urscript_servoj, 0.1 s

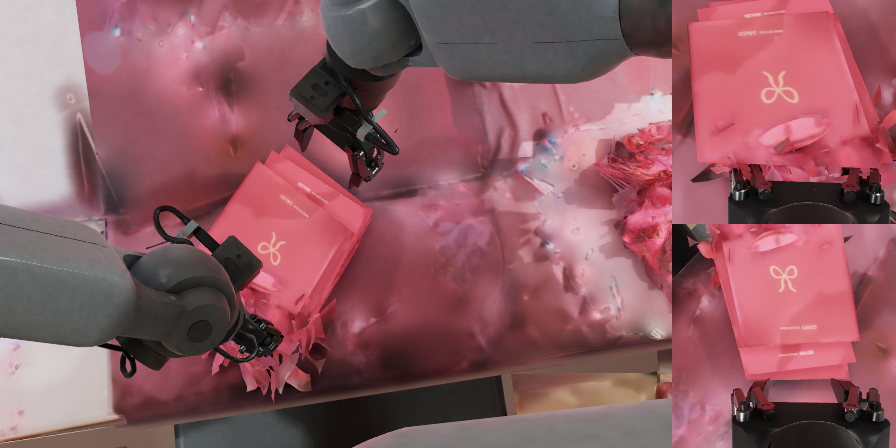R joints 36 74 -106 83 36 -4 -47, 434 -11 64, -14 15 -98, 72 70 0, 72. L joints 152 58 -68 -117 -110 20 -37, 279 99 16, 13 -15 -98, -75 -66 1, 71. Camera 116 16 1076, 24 -3 -97, -11 -99 0
servoj([0.6229, 1.2961, -1.8427, 1.4420, 0.6213, -0.0739, -0.8231]) # right
rq_move(51) # right
servoj([2.6561, 1.0164, -1.1822, -2.0355, -1.9240, 0.3514, -0.6440]) # left
rq_move(53) # left

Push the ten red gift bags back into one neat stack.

servoj([0.5963, 1.2625, -1.8194, 1.3914, 0.5787, -0.0486, -0.8659]) # right
rq_move(54) # right
servoj([2.6359, 1.0341, -1.1570, -2.0345, -1.9329, 0.3308, -0.6361]) # left
rq_move(55) # left
